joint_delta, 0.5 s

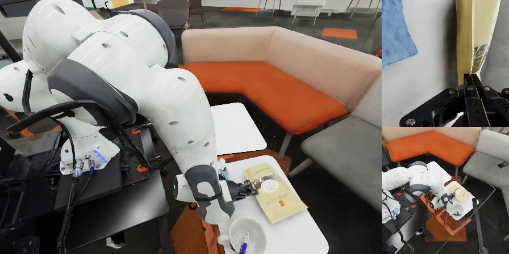R joints -53 60 12 -114 145 131 -97, 529 -312 48, 86 -13 -49, 48 -8 87, 4. Camera 220 -542 738, 20 69 -69, 94 -34 -6

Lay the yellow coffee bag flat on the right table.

R498499503498499507497496
